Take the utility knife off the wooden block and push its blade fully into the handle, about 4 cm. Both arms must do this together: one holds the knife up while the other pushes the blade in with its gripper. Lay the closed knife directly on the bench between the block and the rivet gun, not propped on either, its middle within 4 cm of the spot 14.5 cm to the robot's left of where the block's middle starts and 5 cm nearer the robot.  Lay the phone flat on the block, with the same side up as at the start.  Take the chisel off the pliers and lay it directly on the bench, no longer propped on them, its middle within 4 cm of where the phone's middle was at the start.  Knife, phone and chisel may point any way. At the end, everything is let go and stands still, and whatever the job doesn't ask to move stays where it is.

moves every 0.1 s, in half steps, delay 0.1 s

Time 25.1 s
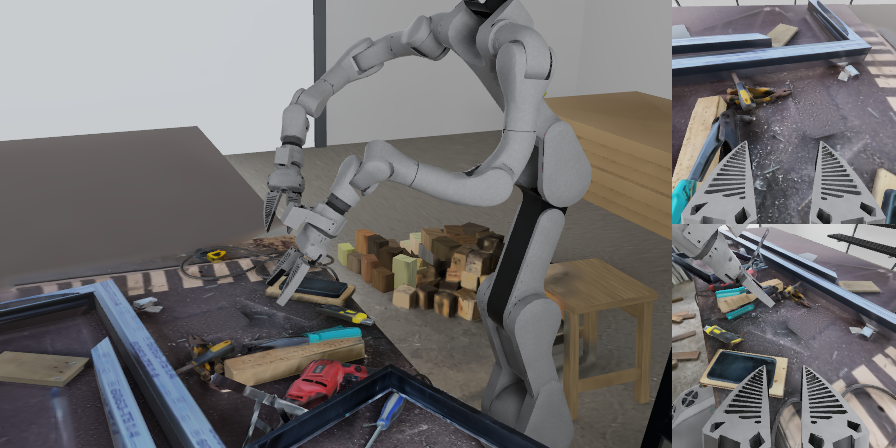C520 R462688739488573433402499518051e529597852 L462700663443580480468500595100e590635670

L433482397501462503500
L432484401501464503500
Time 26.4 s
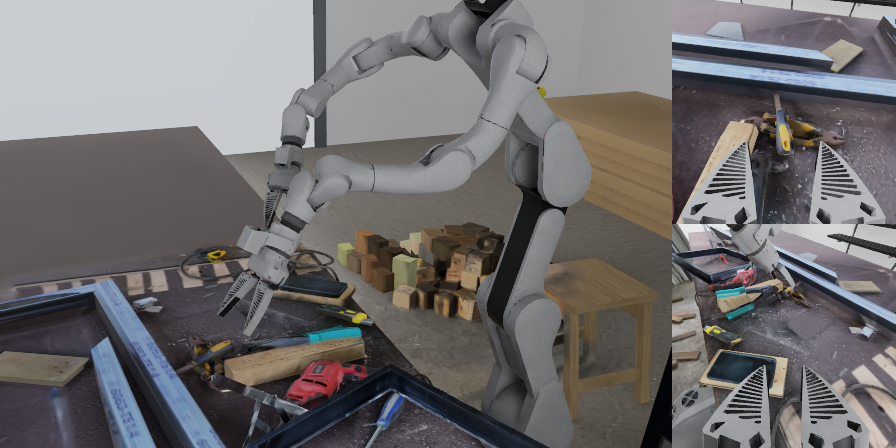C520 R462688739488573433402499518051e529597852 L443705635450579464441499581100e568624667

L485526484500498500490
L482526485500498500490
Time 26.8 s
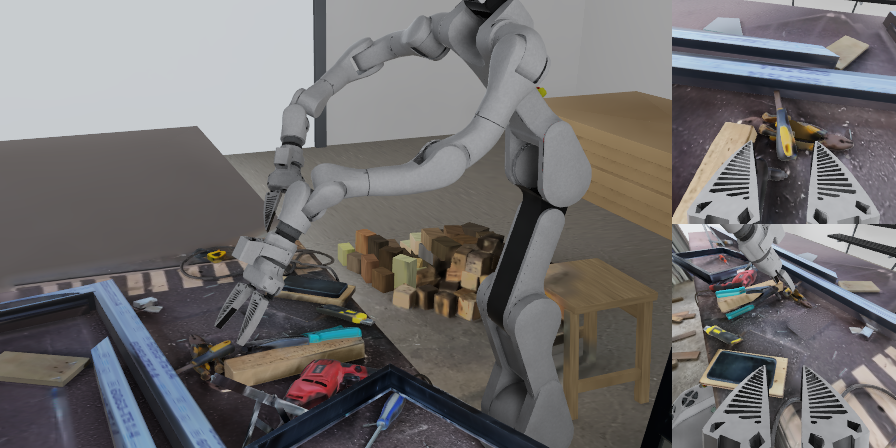C520 R462688739488573433402499518051e529597852 L440711632451579464440499580085e564620666

L486514491500500500490
L488512493500500500490
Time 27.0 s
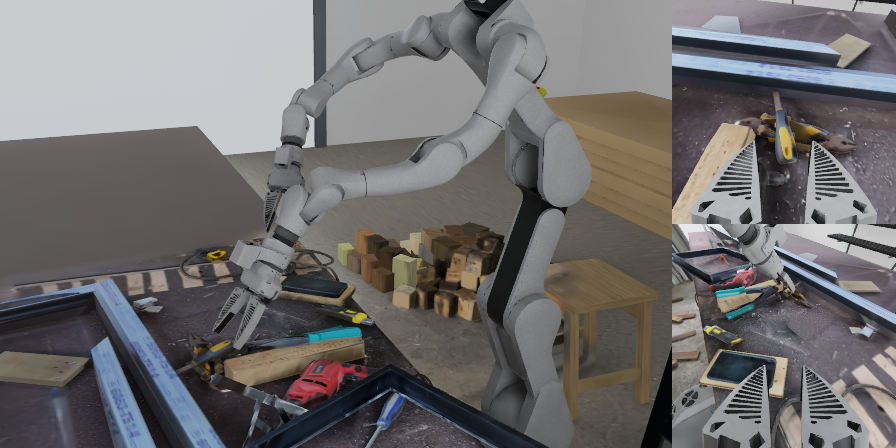C520 R462688739488573433402500518051e529597852 L439713631451579464440499580077e562618665

L489510494500500500490
L491508497500500500490
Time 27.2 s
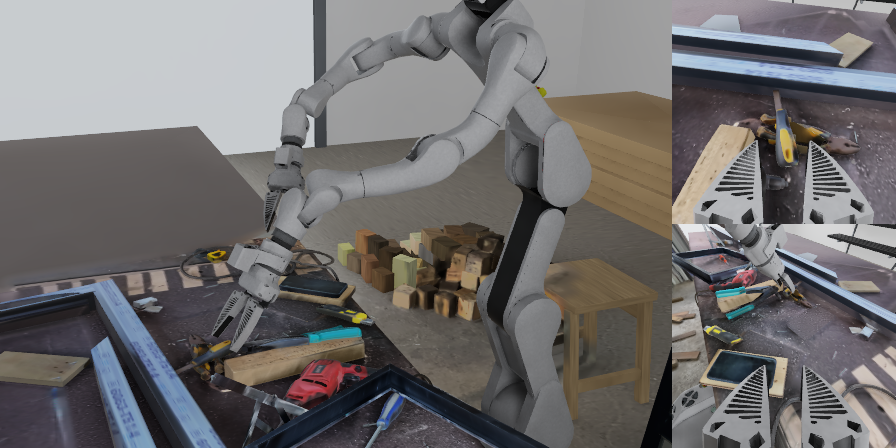C520 R462688739488573433402499518051e529597852 L438714630451579464440500580068e560617665

L490506498499500502490
L491506501499500502490
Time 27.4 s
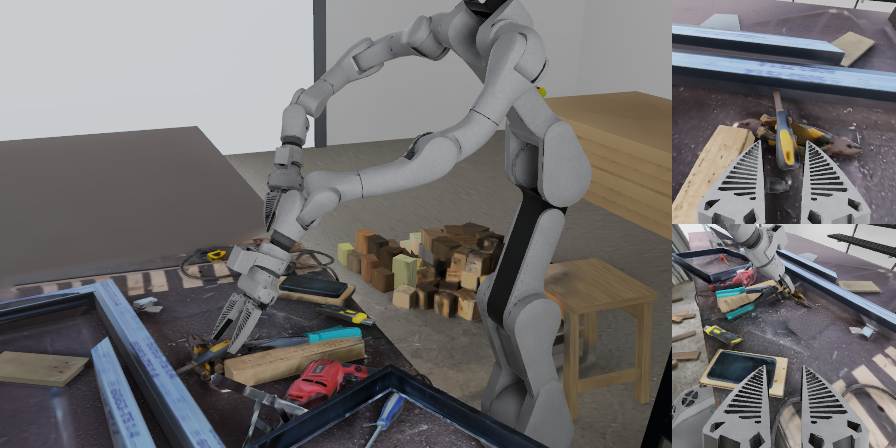C520 R462688739488573433402499518051e529597852 L437715630451579464440500580060e558615664

L493506502500500500490
L493506502500500500492
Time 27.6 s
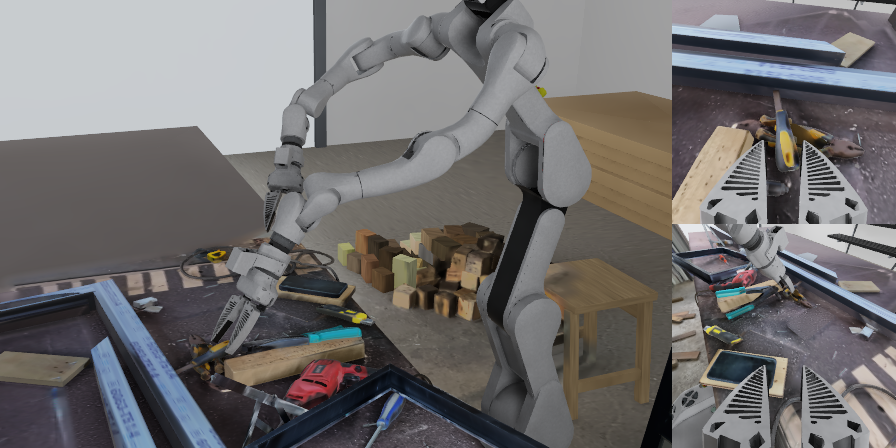C520 R462688739488573433402499518051e529597852 L437716630451579463440500580052e557614664

L492502499
L494504500
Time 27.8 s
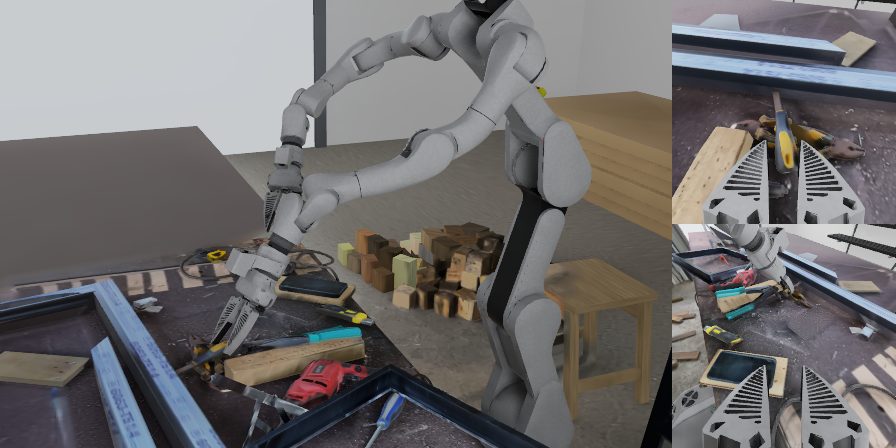C520 R462688739488573433402499518051e529597852 L436716629451579463440500580046e556613664

L496502501
L495502502
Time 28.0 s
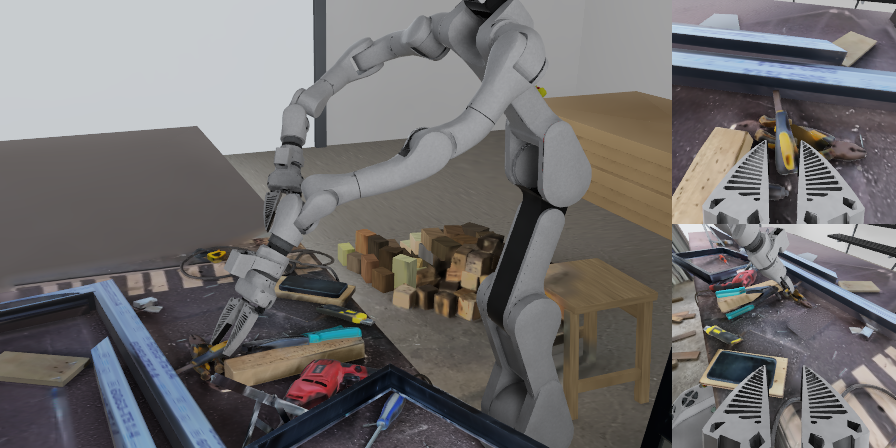C520 R462688739488573433402499518051e529597852 L436717629451579463440500580046e555612664

L495502502
L495502502
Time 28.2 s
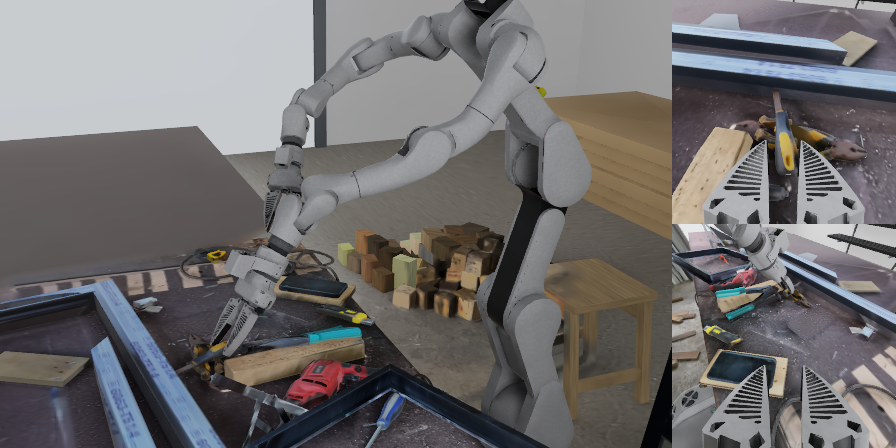C520 R462688739488573433402499518051e529597852 L436717629451579463440500580046e555612664

L495502502502502501500
L495502502
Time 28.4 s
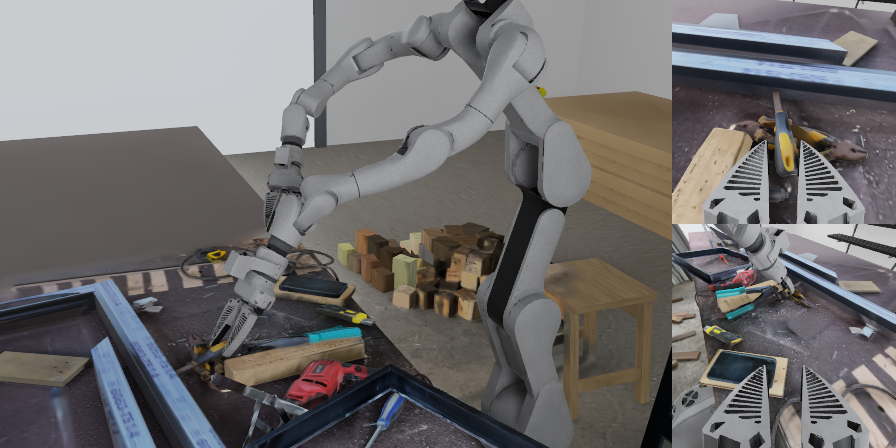C520 R462688739488573433402499518051e529597852 L435717629451579464440500580046e554611664

L498502499502500501500
L499502497
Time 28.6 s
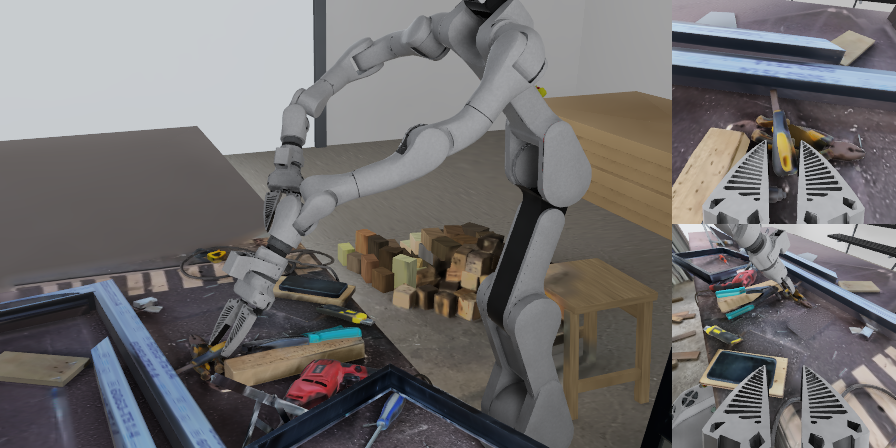C520 R462688739488573433402499518051e529597852 L435717630450579464441499581046e554610664

hold
hold
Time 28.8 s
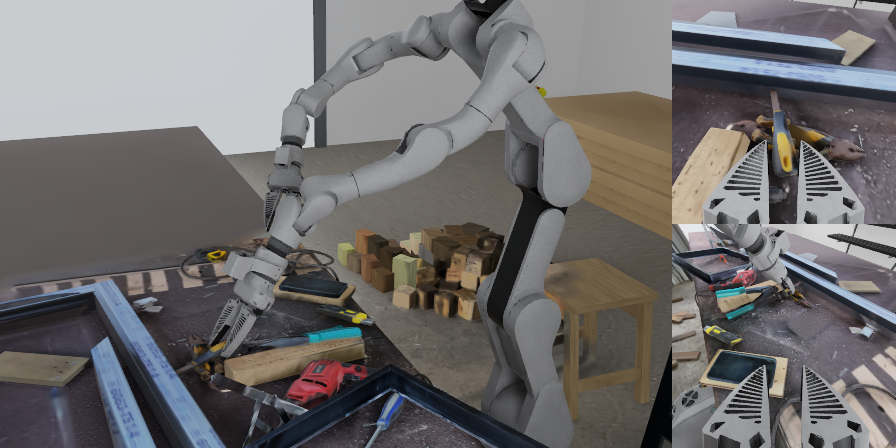C520 R462688739488573433402499518051e529597852 L435718629450579465441499580046e553610664

hold
hold
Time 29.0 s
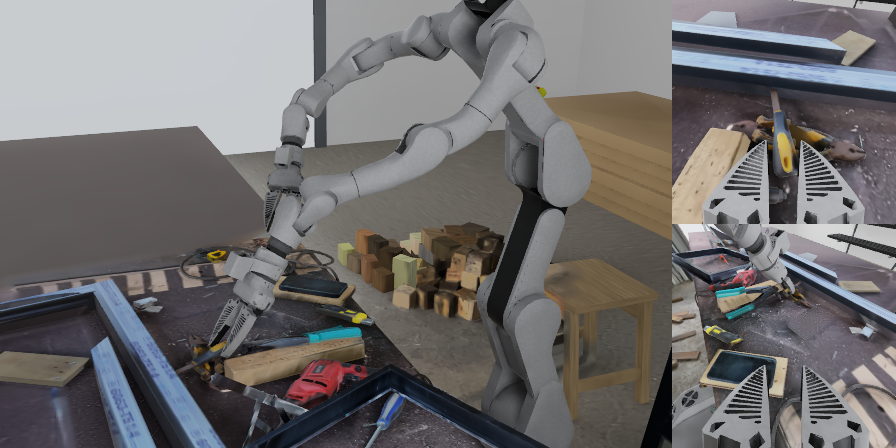C520 R462688739488573433402499518051e529597852 L435718629450579464441499580046e553610664

L500500500502500501494
L500500500502500501494
L500500500500500500488
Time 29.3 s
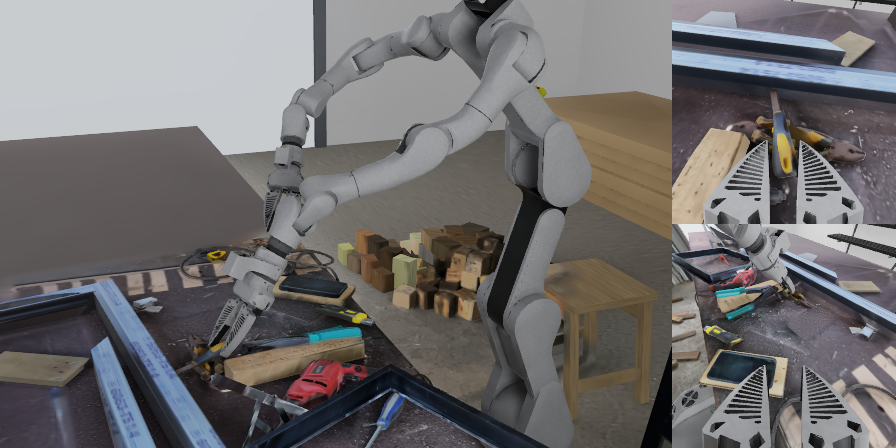C520 R462688739488573433402499518051e529597852 L434717629450579465441498580041e553610664

L503504503500500500488
L501504503500500500488
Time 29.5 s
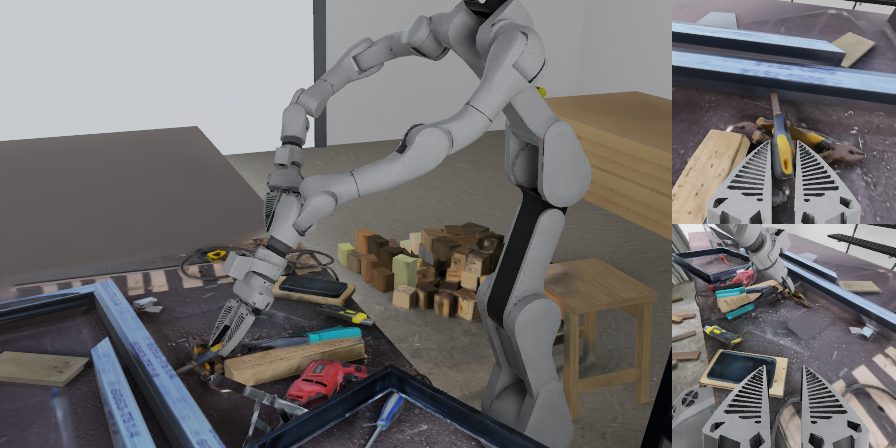C520 R462688739488573433402499518051e529597852 L434717629450579465441498580032e554610664

L501502503500500500488
L501502503500500500494
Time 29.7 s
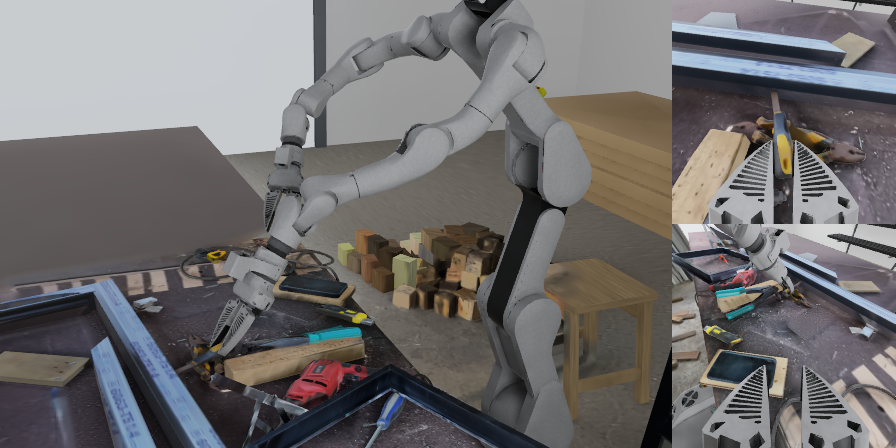C520 R462688739488573433402499518051e529597852 L434717629450579465440498580028e554610664

L501502503500500500494
L497496501500500500494
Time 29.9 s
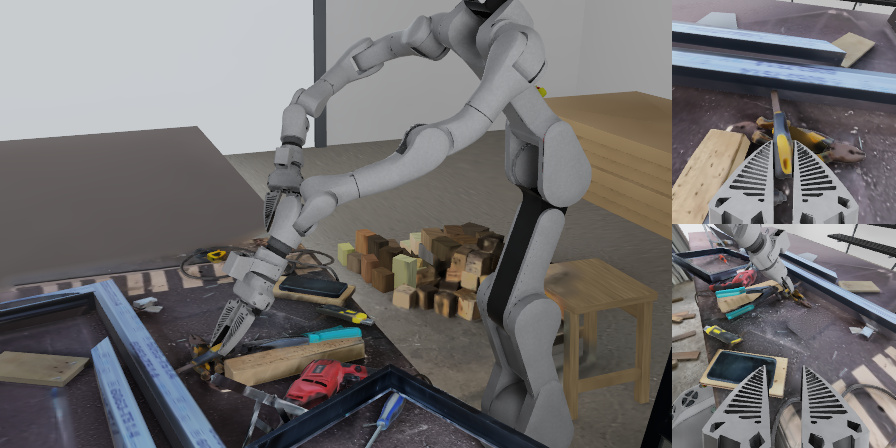C520 R462688739488573433402499518051e529597852 L434717629450579465440498580028e554610664

L494492498500500500504
L494474500
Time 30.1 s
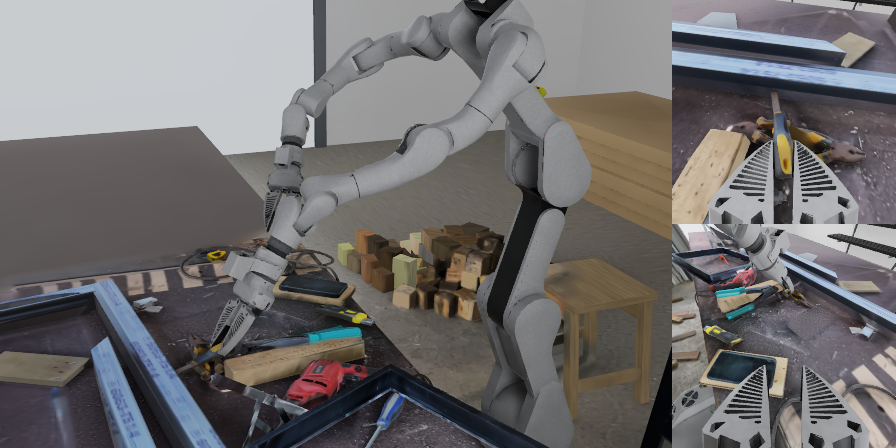C520 R462688739488573433402499518051e529597852 L434717629450579465440498580028e554610664

L494456500
L508452520
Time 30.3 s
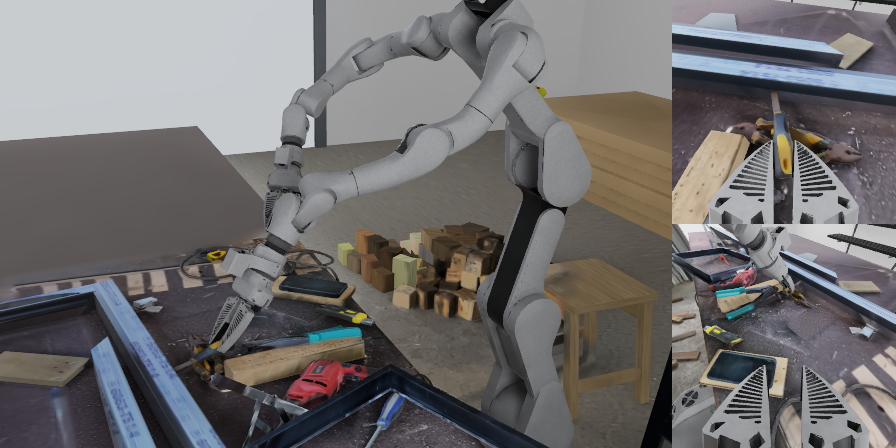C520 R462688739488573433402499518051e529597852 L434714630450579465441498580028e555611664

L524458540
L534486576501500503500
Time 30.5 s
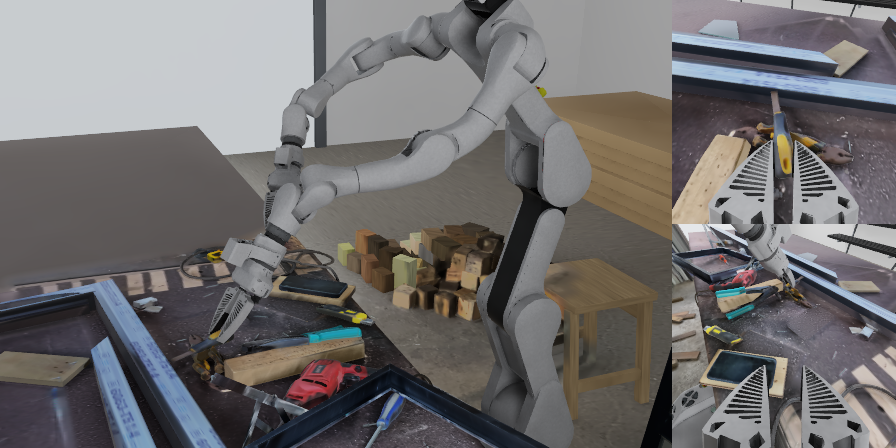C520 R462688739488573433402499518051e529597852 L435709631450579464440498580028e559615665

L534508600502500505500
L536520611
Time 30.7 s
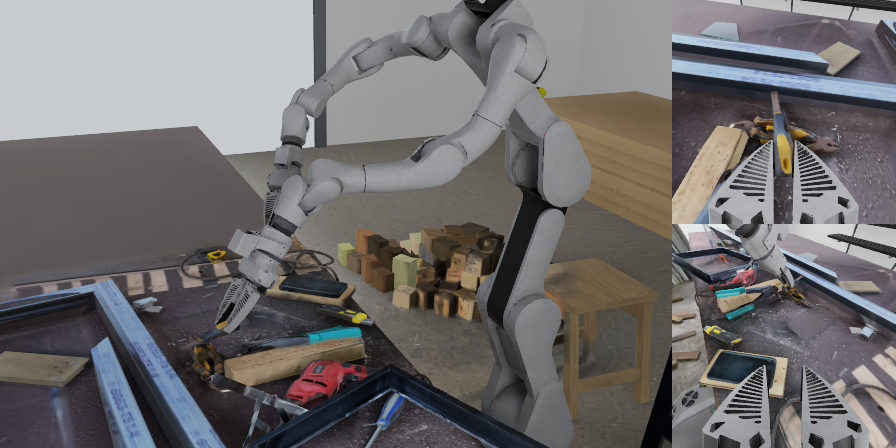C520 R462688739488573433402499518051e529597852 L438707639449578464440498580028e564622669

L536518611501500504500
L533512608
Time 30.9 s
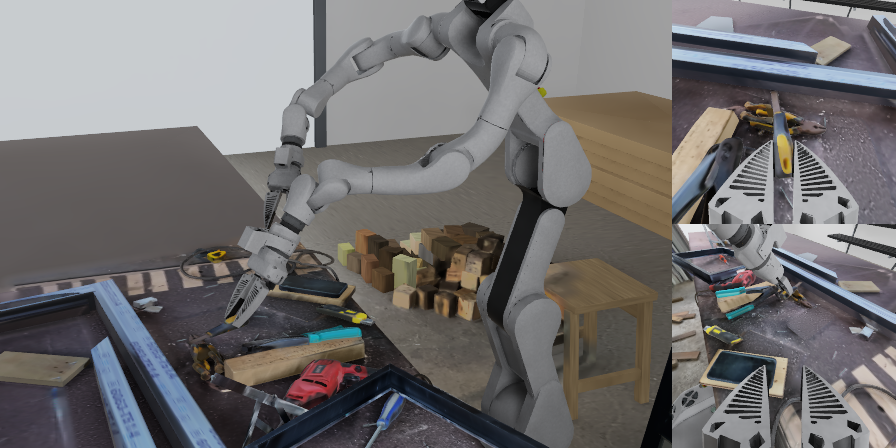C520 R462688739488573433402499518051e529597852 L441709650448578465440497580028e569627675

L535514608501500504500
L531516603
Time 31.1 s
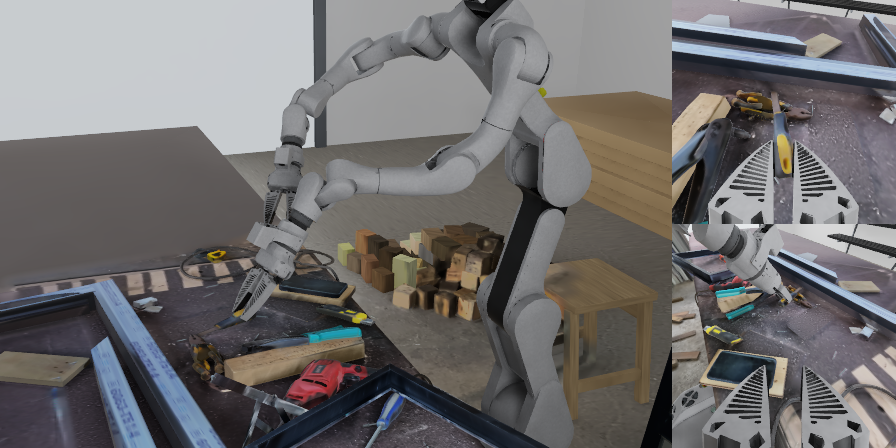C520 R462688739488573433402499518051e529597852 L444710658447577464440496580028e572630679

L532520594
L521532561501498496500
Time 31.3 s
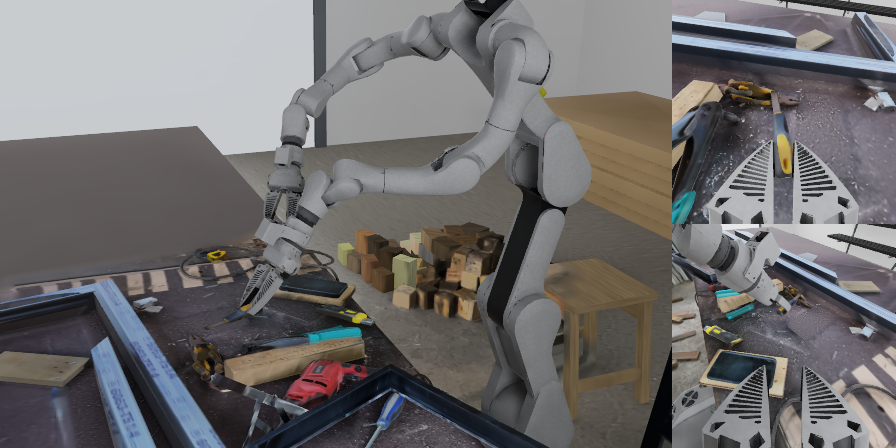C520 R462688739488573433402499518051e529597852 L448712670446577465441496581028e576633686

L511544529502498490500
L501534504501500492500
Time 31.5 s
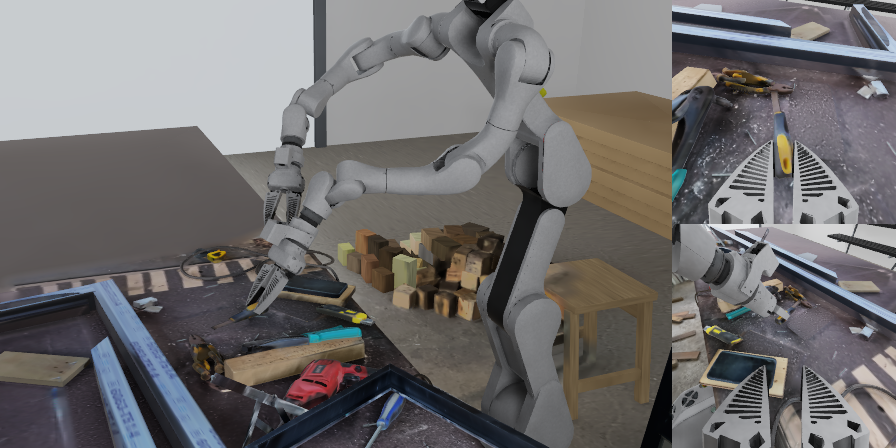C520 R462688739488573433402499518051e529597852 L450717676448578465441496580028e576633689

L491516495
L492508493
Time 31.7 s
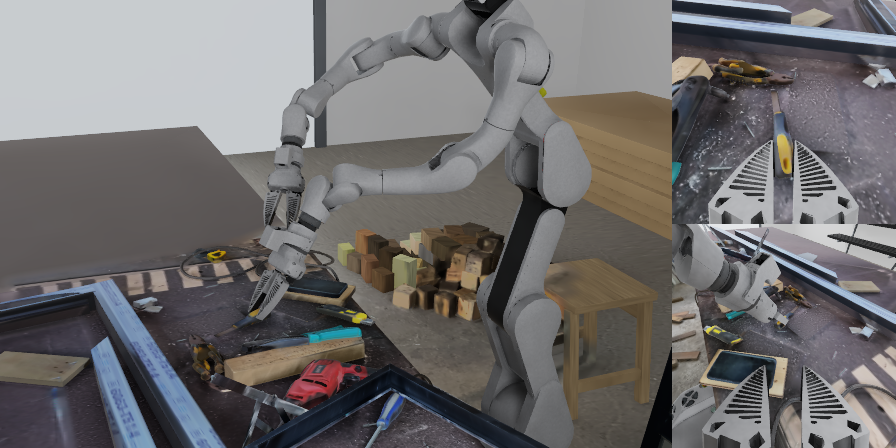C520 R462688739488573433402499518051e529597852 L451720677450580466441498581028e574632689

L495506492
L495500492
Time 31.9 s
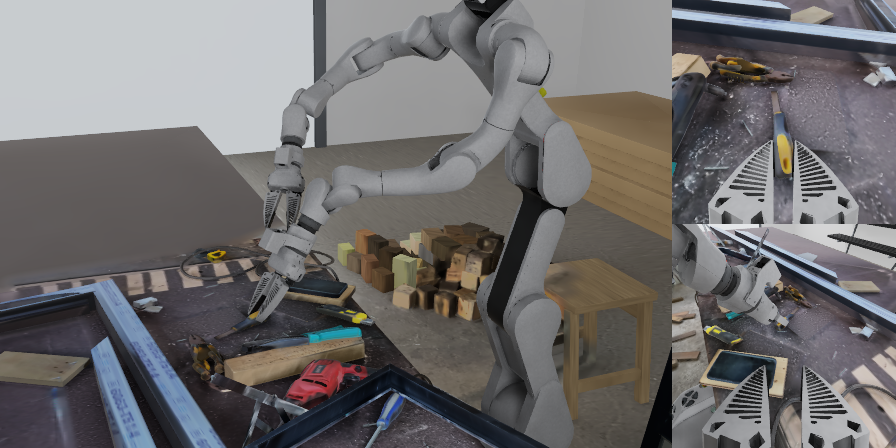C520 R462688739488573433402499518051e529597852 L450722677450580466441497580028e574632689

L496496492
L496496494
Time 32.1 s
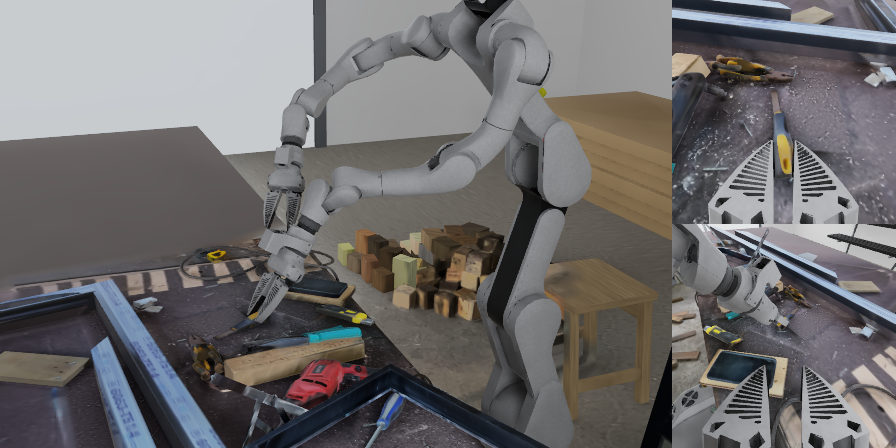C520 R462688739488573433402499518051e529597852 L450722677450580466441497580028e573632689

L496496494
L496496494
L496496494
L498496495
L497496497
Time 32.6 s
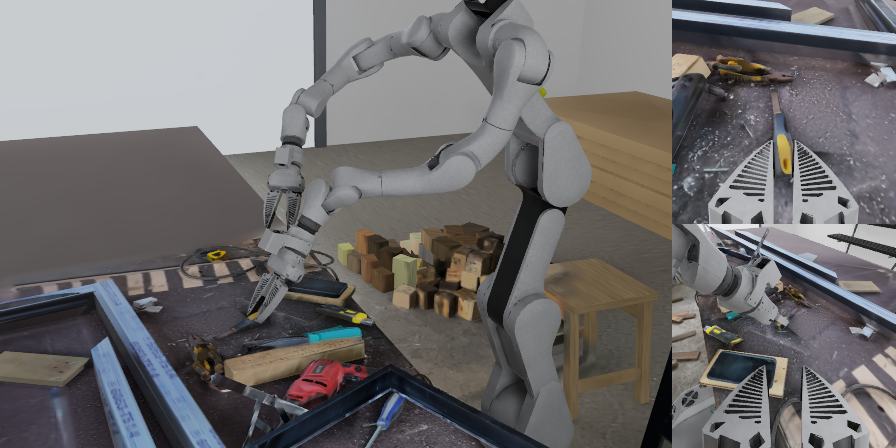C520 R462688739488573433402499518051e529597852 L450722677450580466441497580028e573632689

L497496497
L498498499
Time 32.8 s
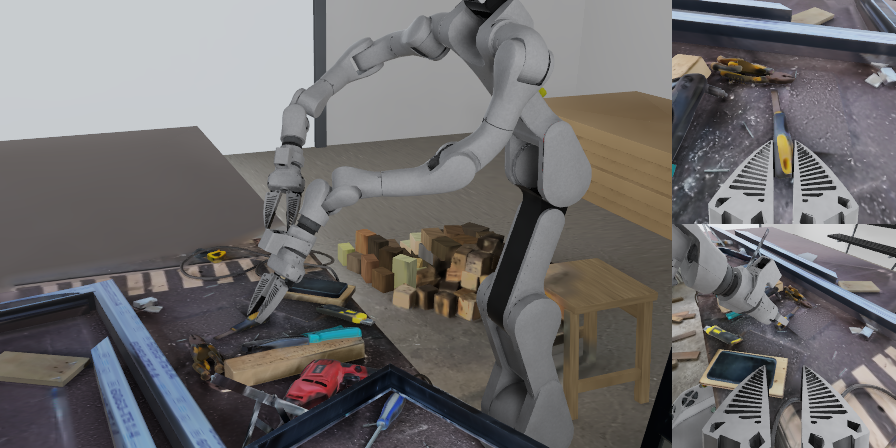C520 R462688739488573433402499518051e529597852 L450722676450580466441497580028e573632689

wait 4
L500500500501500498516
L500500500501500498516
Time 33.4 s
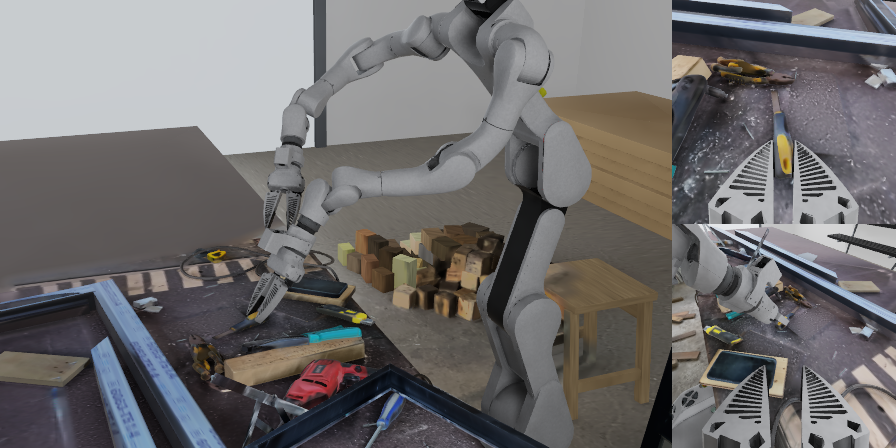C520 R462688739488573433402499518051e529597852 L450722676450579466441497580030e573632688

L502500501500500500512
L504504501
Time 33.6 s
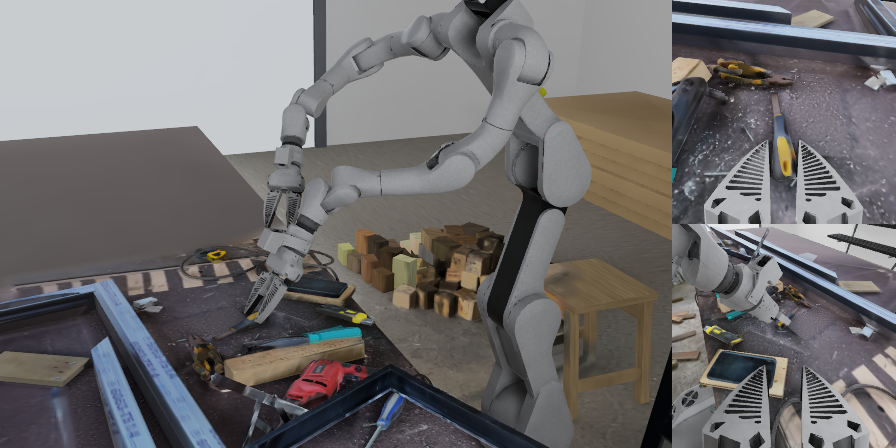C520 R462688739488573433402499518051e529597852 L449721676450579465441498580041e573631688

L504504501
hold
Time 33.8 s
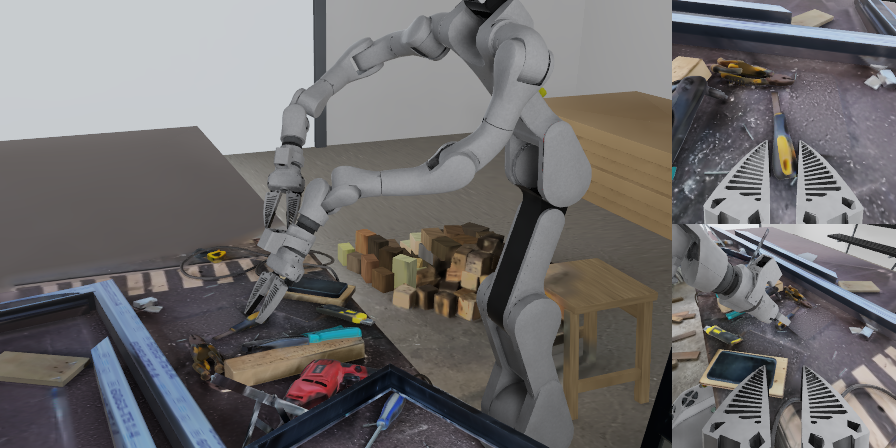C520 R462688739488573433402499518051e529597852 L449721676450579466441497580042e573632688

hold
L509490505
L516480510
